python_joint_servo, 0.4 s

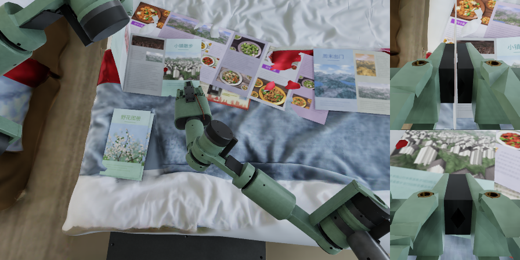R joints 146 -98 -131 -61 -5 62 53, 654 13 19, 80 17 -57, 20 -98 0, 0. L joints 3 90 -32 -51 -38 96 -54, 735 173 259, 53 19 -83, 2 -98 -21, 2. Camera 302 -70 734, 27 7 -96, 7 -100 -6
right.servo_j([2.553, -1.708, -2.281, -1.062, -0.082, 1.082, 0.925])
right.gripper.move(0.000)
left.servo_j([0.052, 1.571, -0.560, -0.895, -0.666, 1.677, -0.935])
left.gripper.move(0.002)

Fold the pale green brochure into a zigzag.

right.servo_j([2.553, -1.708, -2.281, -1.062, -0.082, 1.080, 0.925])
left.servo_j([0.055, 1.596, -0.573, -0.862, -0.674, 1.631, -0.955])
left.gripper.move(0.000)
